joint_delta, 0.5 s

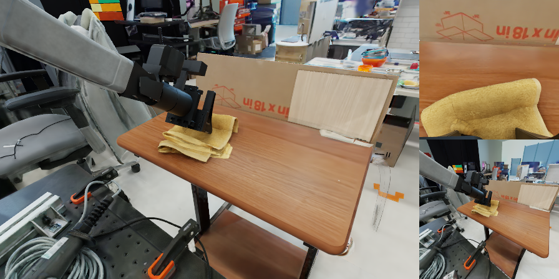R joints 6 129 89 3 1 -1, 577 60 26, 79 7 -60, 11 -99 3, 73. Camera 197 -326 339, 62 56 -55, 64 -77 -6

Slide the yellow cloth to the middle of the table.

R457574585425492505500
